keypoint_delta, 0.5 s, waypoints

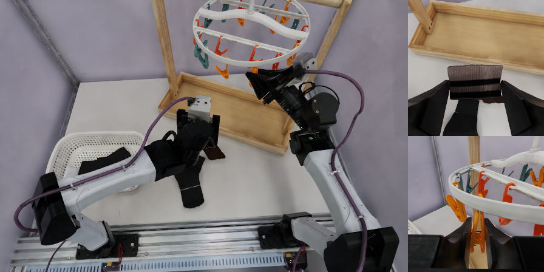R 124 465 481, -64 -33 70, 74 1 68, 17. L -20 638 433, 19 33 92, 98 1 -21, 70. Camera 888, -2 85 52, 100 2 0

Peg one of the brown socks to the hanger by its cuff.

R500500500513500512487500488 L499493494560406459591411508
